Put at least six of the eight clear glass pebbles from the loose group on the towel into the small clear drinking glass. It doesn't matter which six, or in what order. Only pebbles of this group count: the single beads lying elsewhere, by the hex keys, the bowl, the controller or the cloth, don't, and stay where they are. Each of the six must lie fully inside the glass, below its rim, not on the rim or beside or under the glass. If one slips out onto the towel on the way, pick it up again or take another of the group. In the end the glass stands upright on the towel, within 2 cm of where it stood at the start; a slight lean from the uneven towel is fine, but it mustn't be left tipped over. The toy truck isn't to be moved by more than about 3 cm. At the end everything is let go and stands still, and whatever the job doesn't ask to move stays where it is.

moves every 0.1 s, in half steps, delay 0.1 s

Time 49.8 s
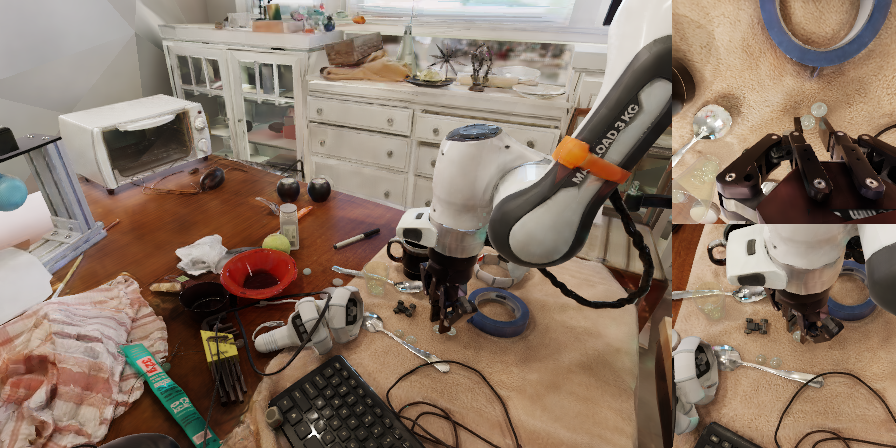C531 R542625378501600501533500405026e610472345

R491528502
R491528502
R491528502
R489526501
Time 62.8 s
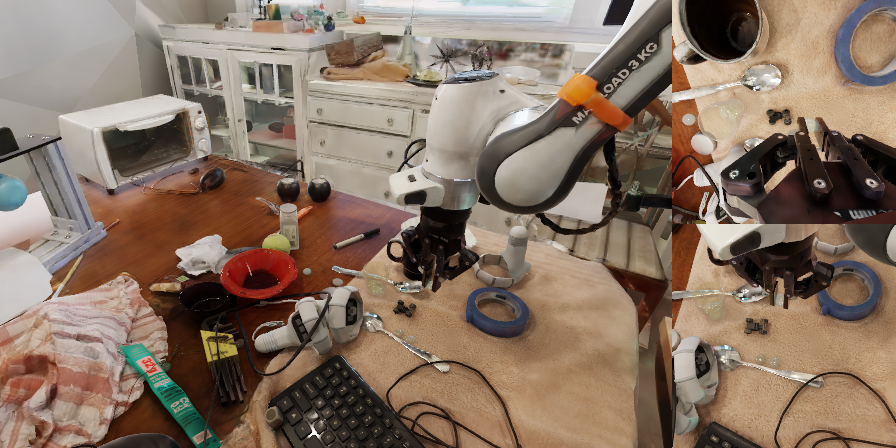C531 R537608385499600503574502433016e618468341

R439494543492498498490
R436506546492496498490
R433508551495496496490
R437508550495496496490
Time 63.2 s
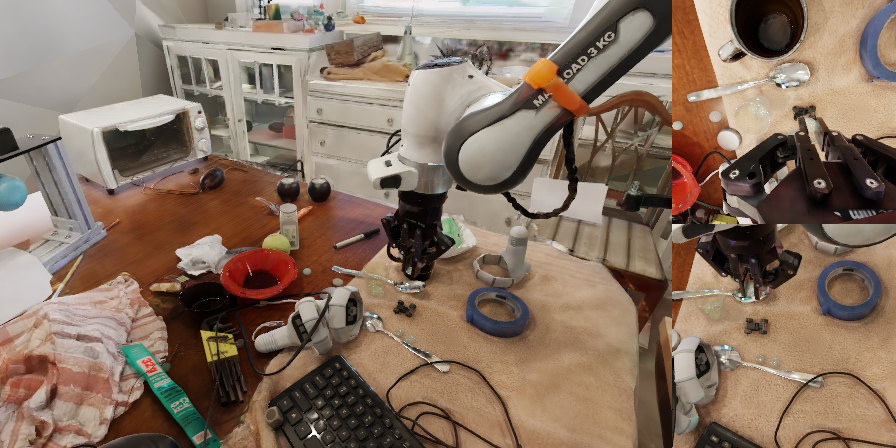C531 R528606392499600502574502433016e613471346

R454504534497496497490
R460506528
R467504521497496497490
R469502520
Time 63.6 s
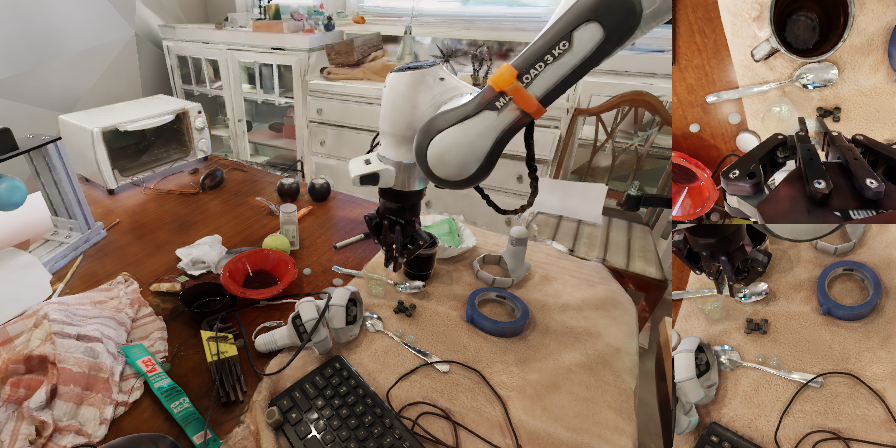C531 R522608398499600501574501432016e609475351

R472500519
R475500515
R477500514
R480498513
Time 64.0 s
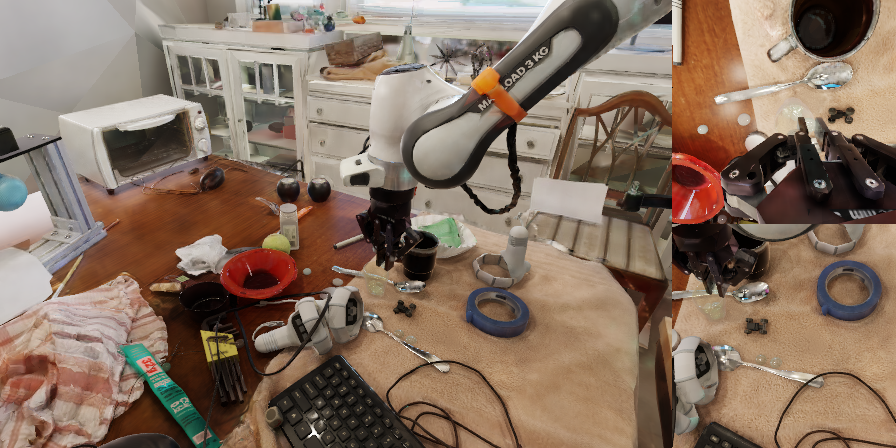C531 R518609401499600501574501432016e606478354

R480498511
R482496511
R486494506
R489492503
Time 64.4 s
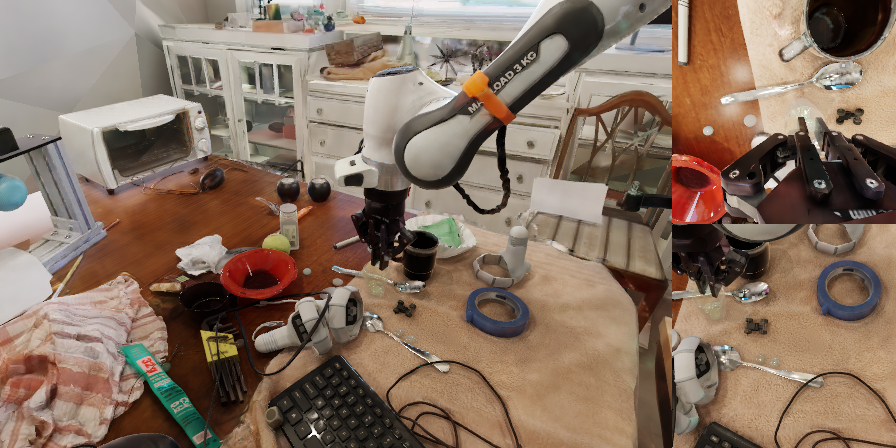C531 R516610403499600501574501432016e605480355

R494492500
R494490498
R496490499
R496490499
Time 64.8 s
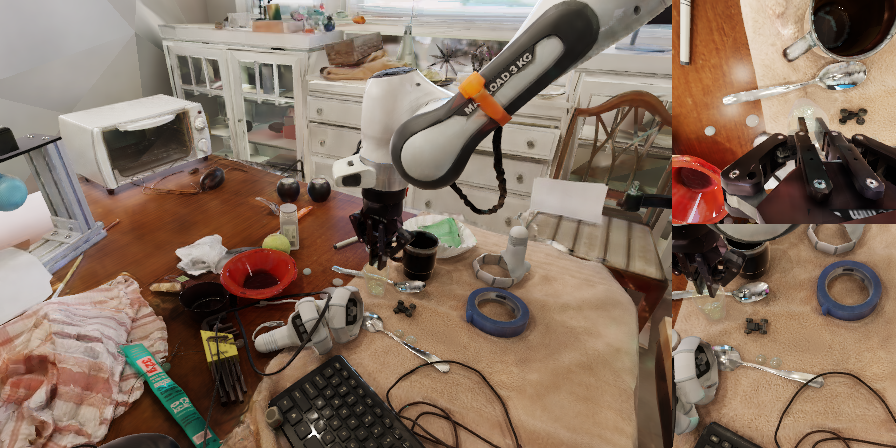C531 R516611403499600500574501432016e604480356

R496490499
R498494499
hold
hold
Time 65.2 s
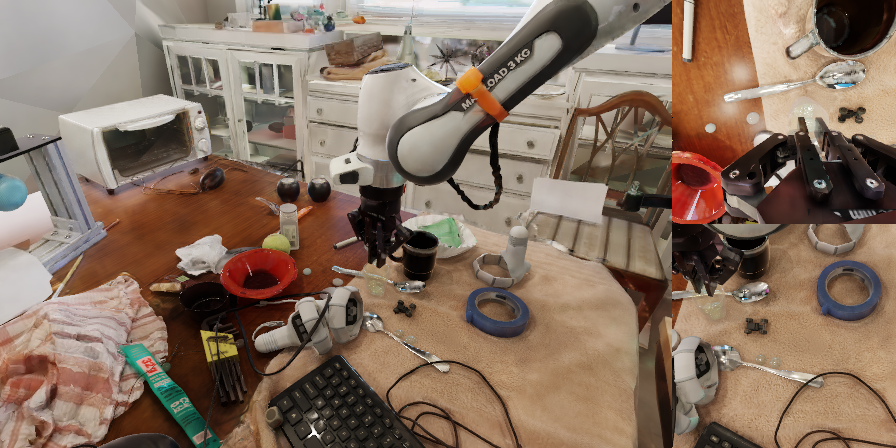C531 R515609403501600500575500434016e604480356

hold
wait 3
R499506498
R497514497
R497518497
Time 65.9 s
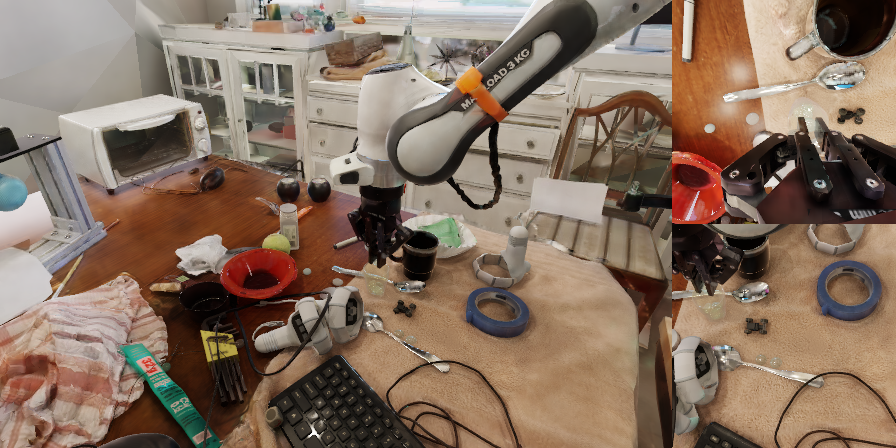C531 R515610403501600500575499434016e604481356

R496522499
R496520501
R493518504
R492512506
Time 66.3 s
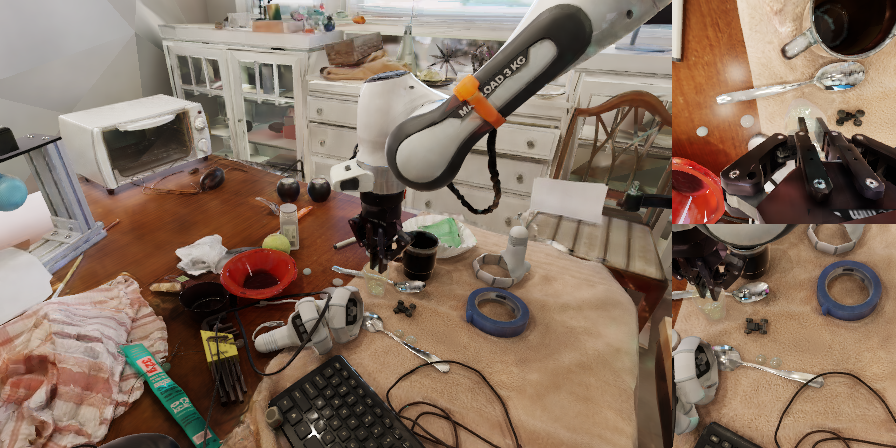C531 R516612402502600499575498434016e603481356

R490508505
R493490504503500505514
R496476501
R498458499
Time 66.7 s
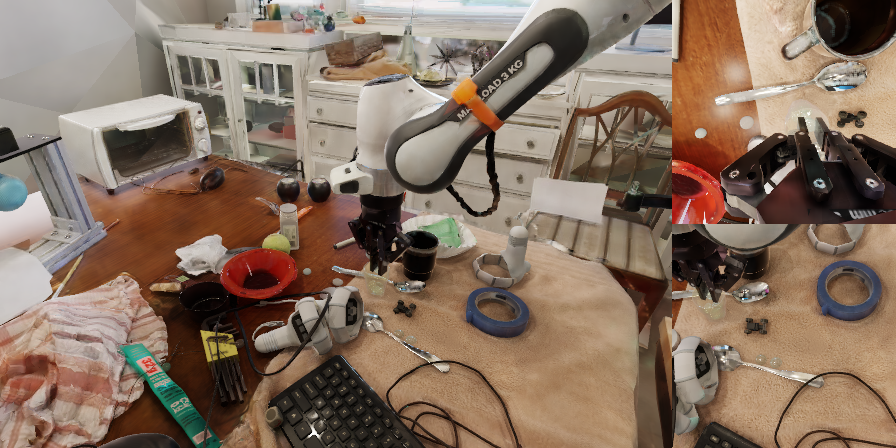C531 R516613403502600499575498434020e602482357

R501442496503500503495
R514422481501500502540
R524404468499500502540
R536398450499500502540
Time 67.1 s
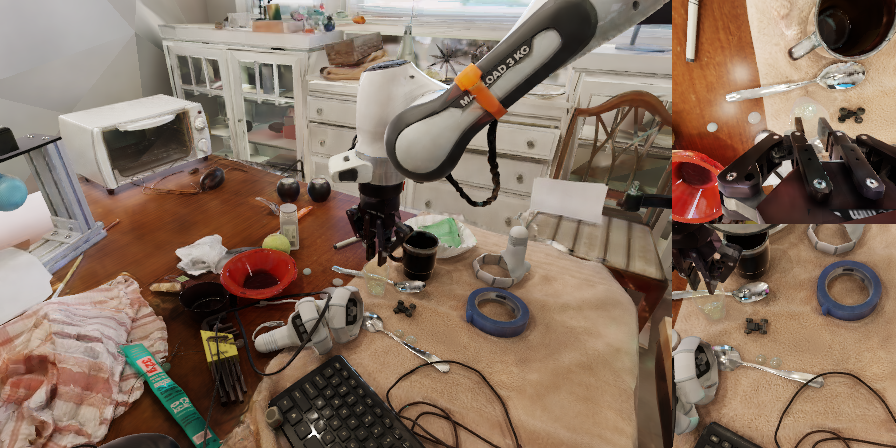C531 R515608404501600500575500434023e604480355

R550400438499500502540
R549430448500500500540
R543458461500502500536
R534482477500502500526
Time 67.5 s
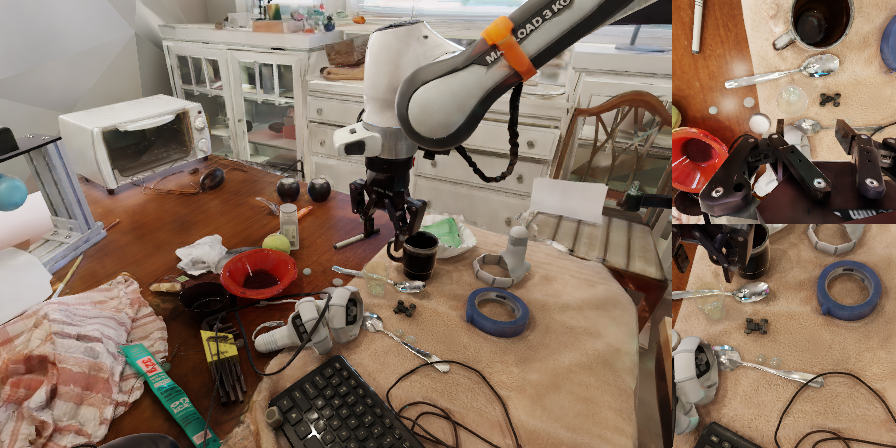C531 R517594398501600501576500435066e610473348

R525494485498502501517
R519498487498502501507
R515496490
R513494491
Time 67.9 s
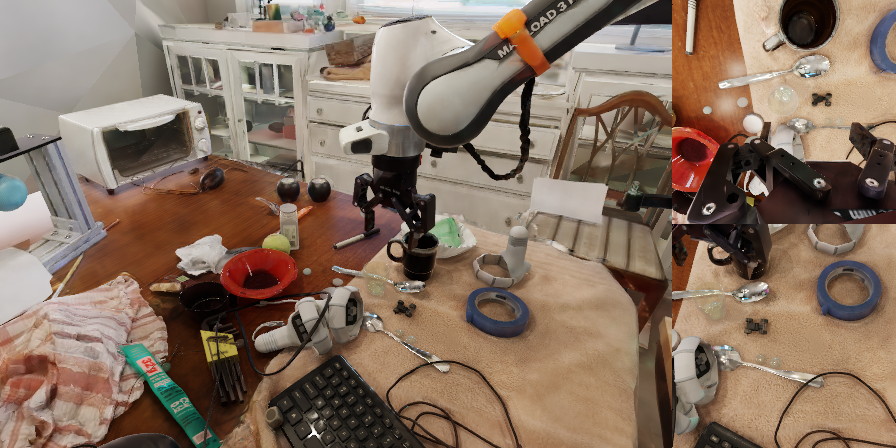C531 R519594396501600500576499434087e612472346

R508492494
R503492497
R498496499
R496500501
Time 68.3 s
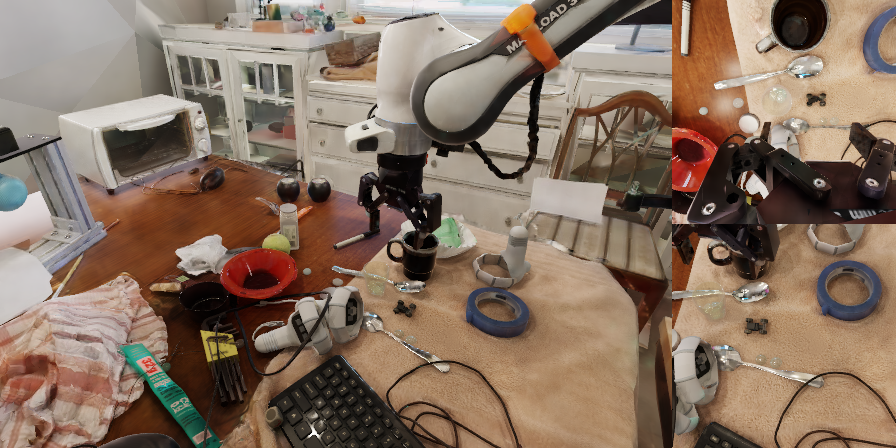C531 R521593395501600500575499434087e613471345

R495504503
R495504503
R495504503
R495504503
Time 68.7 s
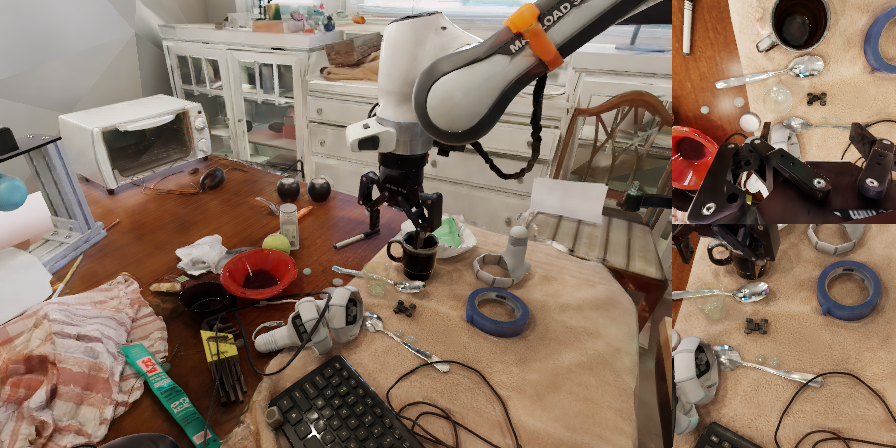C531 R521592395500600500575500434087e614470345

R496504501
R498504501
R498504501
R498504501
R498504501
R498502501
R498502501
R498500501
R497500503
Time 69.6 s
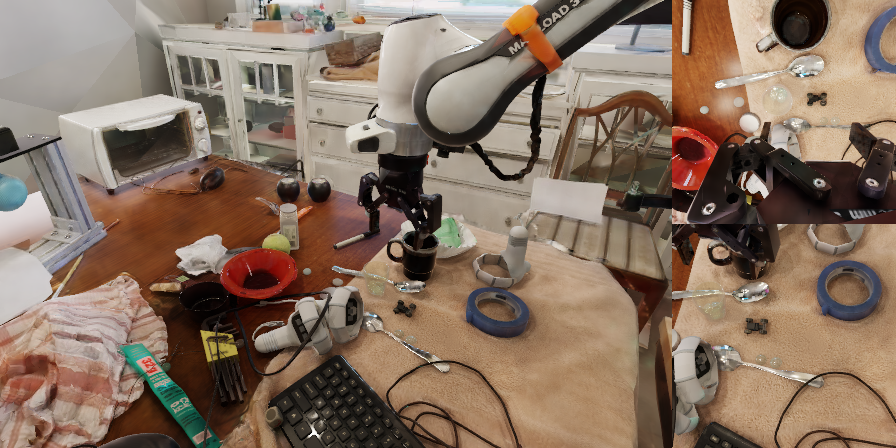C531 R521593395500600500575500434087e614470345

R497498503
R497498503
R498498501
hold
hold
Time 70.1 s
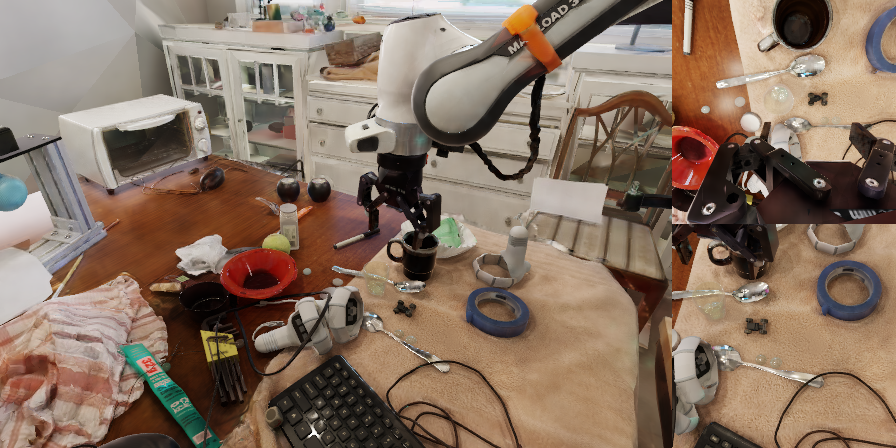C531 R521593395500600500575500434087e614470345

done
